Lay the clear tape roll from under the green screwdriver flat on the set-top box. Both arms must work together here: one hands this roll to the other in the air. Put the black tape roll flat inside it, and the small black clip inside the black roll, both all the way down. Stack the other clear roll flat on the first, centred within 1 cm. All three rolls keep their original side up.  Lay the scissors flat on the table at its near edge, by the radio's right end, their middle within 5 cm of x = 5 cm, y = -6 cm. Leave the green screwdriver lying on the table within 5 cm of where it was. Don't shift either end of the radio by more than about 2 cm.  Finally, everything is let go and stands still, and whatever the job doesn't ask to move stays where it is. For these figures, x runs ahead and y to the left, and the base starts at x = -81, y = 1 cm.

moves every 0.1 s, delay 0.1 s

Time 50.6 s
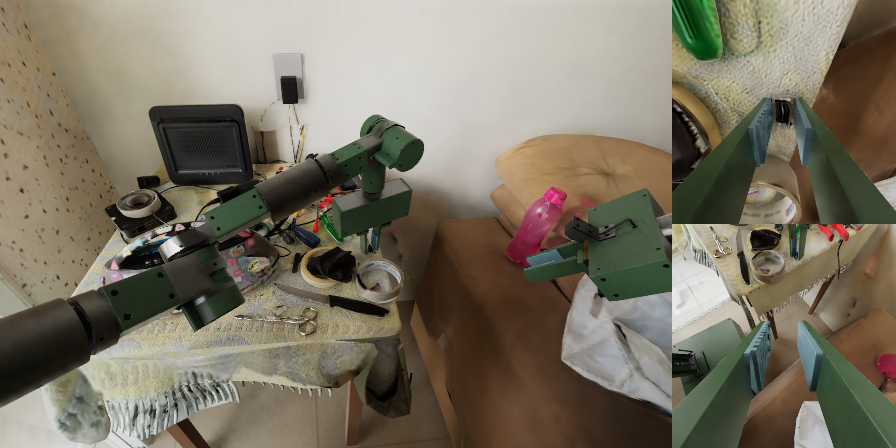C539 R578588336445577532551500586024e652605297 L521621382504599510592492539020e455569324 E500540

L500500500
L500500500
L500501500
L499499500
L499499500
hold
L500500500500500500486
L500500500500500500486
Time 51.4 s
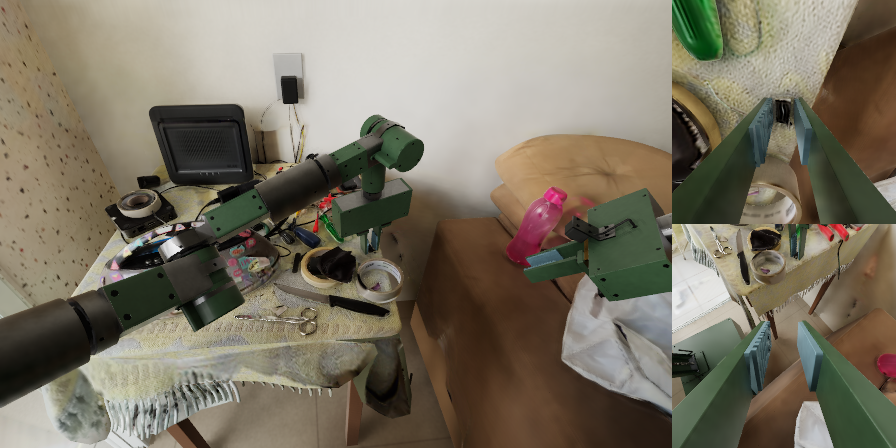C539 R578588336445577532551500586024e652605297 L521621382504599511592492539016e455569324 E500540

L500500500500500500495
L500500500500500500495
L500500500500500500495
hold
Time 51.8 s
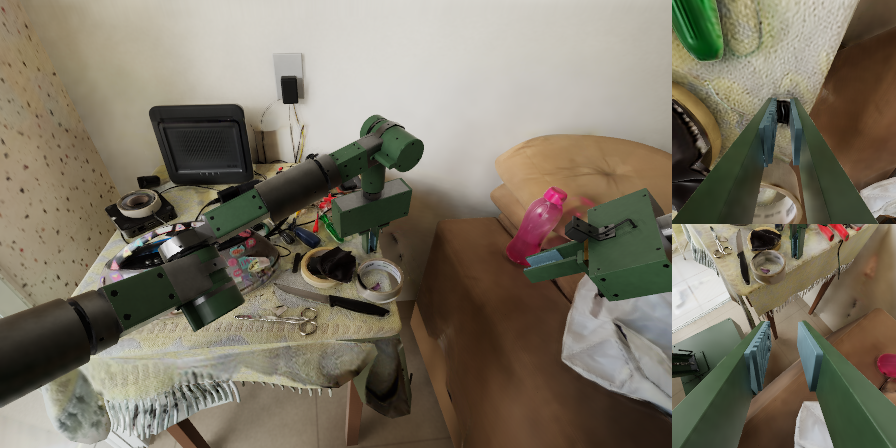C539 R578588336445577532551500586024e652605297 L521621382504599511592492539012e455569324 E500540

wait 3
L498487498
L497475496
L491463494
L486456491
L473462505503502502490
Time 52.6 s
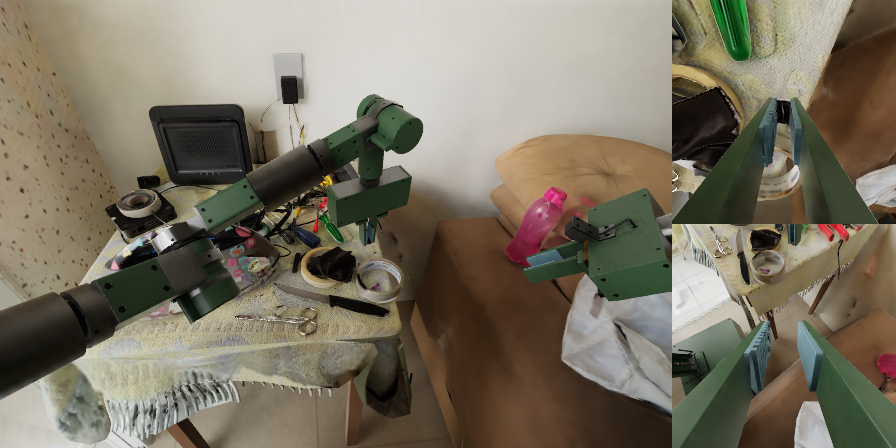C539 R578588336445577532551500586024e652605297 L518611379504599510592493539012e452566326 E500540

L463471519505503503490
L457480528505503503490
L456485531506504504490
L455487532506504504490
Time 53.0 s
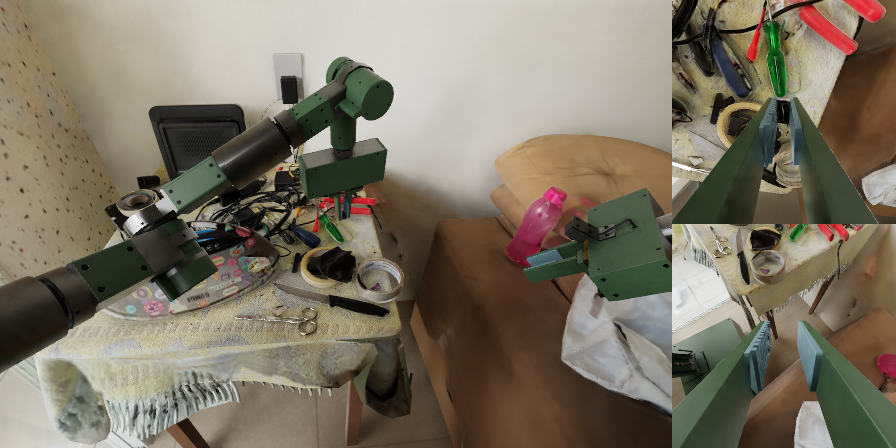C539 R578588336445577532551500586024e652605297 L503600387501599516594494535012e443563330 E500540

L456487533506503504490
L455488532506503504490e479502505
L454488530506504504490e479506504
L452490527506504503490
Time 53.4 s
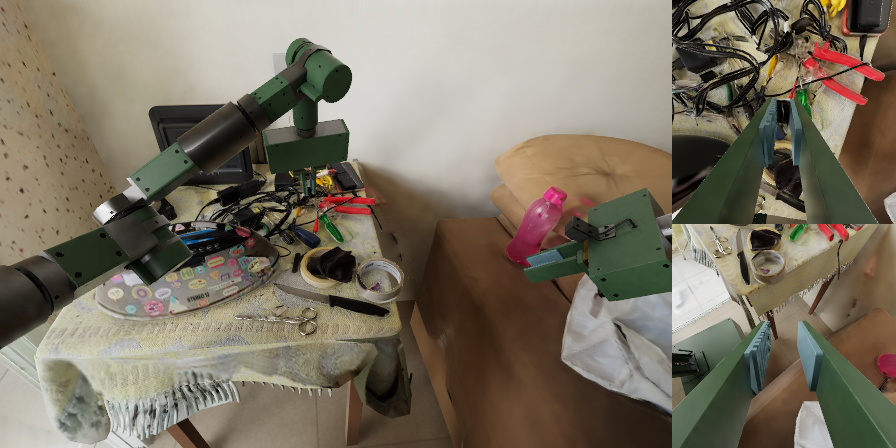C539 R578588336445577532551500586024e652605297 L484594401496597525596497528012e432561334 E500540

L450491525506503503490
L448494520505503503490
L447495516504503503490e471516501
L445498511502503502490e472520499
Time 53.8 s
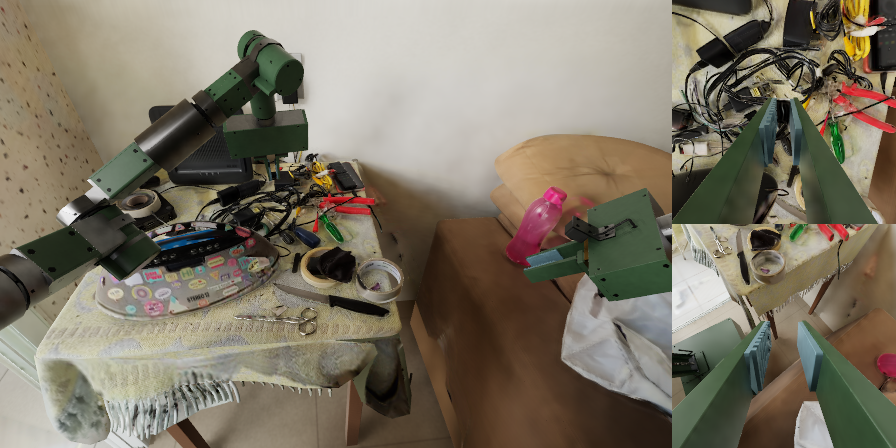C539 R578588336445577532551500586024e652605297 L463590410493594533597499523012e418564335 E500540

L445500507501503500490
L444502503
L444503500500502500490
L444504498500503500490e467520493
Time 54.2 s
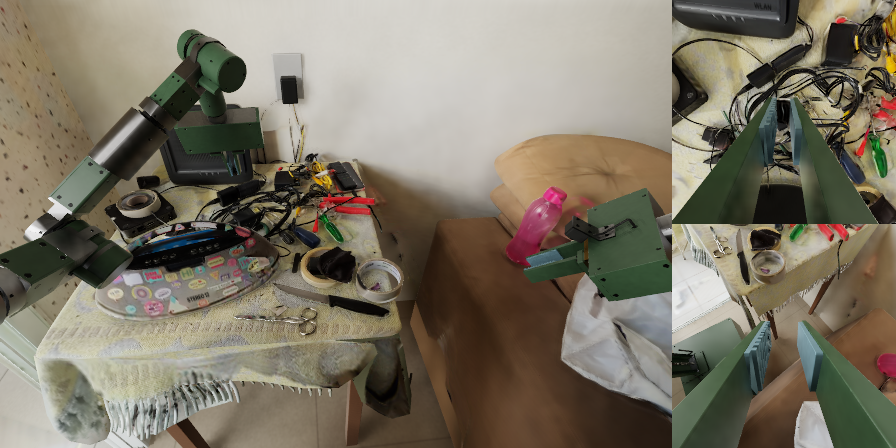C539 R578588336445577532551500586024e652605297 L440590413494593536598500518012e403571334 E500540

L444504496501502500490e469521491
L445506495501502500490
L444505495
L444505495500502500490
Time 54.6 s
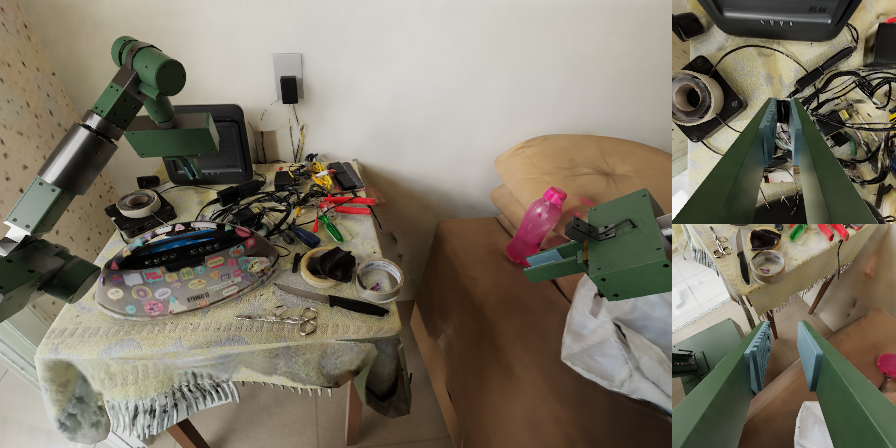C539 R578588336445577532551500586024e652605298 L417592412495593537599500514012e388577331 E500540

L444505496501503500490
L444505496501502500490
L444504495500502500490e471507485
L452509495e477510486
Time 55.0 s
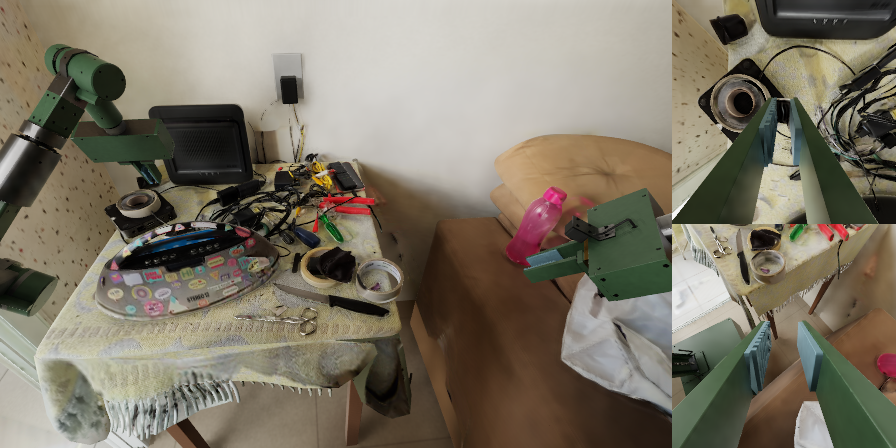C539 R578588336445577532551500586024e652605298 L394593410497593538600500510012e373581325 E500540

L460515496500501500490
L478522498
L493526499
L500517500
